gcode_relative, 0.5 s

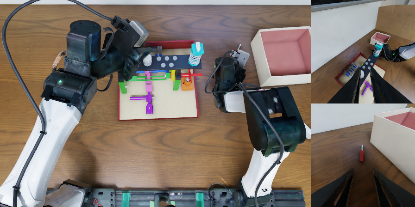R 471 -264 34, 76 -42 -51, -47 -88 2, 44. L 367 52 326, 58 -69 -44, -77 -64 0, 21. Camera 24 27 900, 32 0 -95, 0 -100 0

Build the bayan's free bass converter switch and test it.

T1 G91 G1 X-1.3 Y1.2 Z0.5
T2 G91 G1 X0.0 Y0.0 Z0.0 A0.0 B0.0 C0.0 S21.8
